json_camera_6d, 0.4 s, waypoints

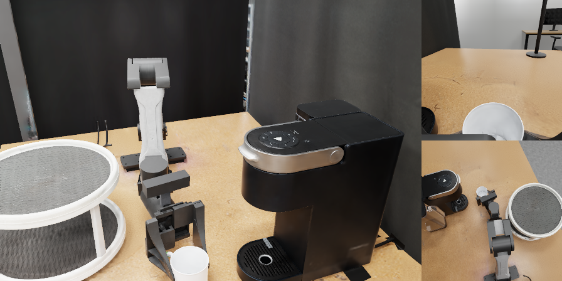R -40 246 723, 48 47 -74, -88 21 -43, 68. Camera 603, 1 -89 -45
{"arm": {"position": [-0.040, 0.246, 0.723], "rotation": [0.046, -0.855, -0.516, -0.876, 0.214, -0.432], "gripper": 0.068}}

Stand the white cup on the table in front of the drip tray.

{"arm": {"position": [-0.041, 0.246, 0.722], "rotation": [0.047, -0.860, -0.508, -0.876, 0.209, -0.435], "gripper": 0.074}}
